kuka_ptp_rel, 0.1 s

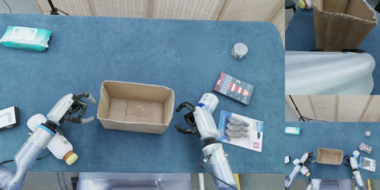R joints 18 -101 8 -94 -69 73 -4, 343 -138 85, 17 86 -48, 98 -10 18, 42, tips -9 98 110, -24 136 132, -26 82 77, -42 82 68, -57 81 56. L joints -25 -100 -2 -62 92 70 -46, 363 156 88, -2 -97 -24, 98 -6 17, 42, tips 7 94 117, 25 131 139, 34 77 102, 40 80 69, 56 80 59. Camera 148 7 758, 38 -3 -92, 2 -100 4

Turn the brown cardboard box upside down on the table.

R: PTP_REL {A1 -0.02, A2 -0.62, A3 -0.09, A4 0.85, A5 -0.21, A6 0.00, A7 0.32}
R: GRIP(39.4)
L: PTP_REL {A1 -0.01, A2 -0.82, A3 0.08, A4 1.19, A5 0.10, A6 0.10, A7 -0.38}
L: GRIP(39.1)
